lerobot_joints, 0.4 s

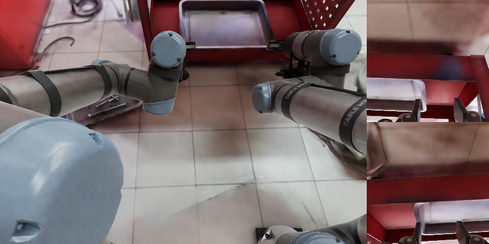R joints -79 -103 -124 3 85 -172, 640 -331 189, 72 6 -70, -4 100 4, 47. L joints -107 -109 -114 -2 102 -196, 627 26 189, 71 0 -70, -5 100 -5, 46. Camera 57 -6 767, 44 0 -90, 1 -100 1
{"right_j1.pos": -78.7, "right_j2.pos": -102.6, "right_j3.pos": -124.1, "right_j4.pos": 2.5, "right_j5.pos": 85.3, "right_j6.pos": -172.4, "right_grip.pos": 53, "left_j1.pos": -107.1, "left_j2.pos": -109.3, "left_j3.pos": -114.2, "left_j4.pos": -2.0, "left_j5.pos": 102.0, "left_j6.pos": -196.1, "left_grip.pos": 52}

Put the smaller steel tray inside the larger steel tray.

{"right_j1.pos": -59.1, "right_j2.pos": -101.9, "right_j3.pos": -131.0, "right_j4.pos": 8.1, "right_j5.pos": 74.9, "right_j6.pos": -163.3, "right_grip.pos": 53, "left_j1.pos": -95.5, "left_j2.pos": -100.0, "left_j3.pos": -133.3, "left_j4.pos": 9.3, "left_j5.pos": 98.8, "left_j6.pos": -191.4, "left_grip.pos": 52}
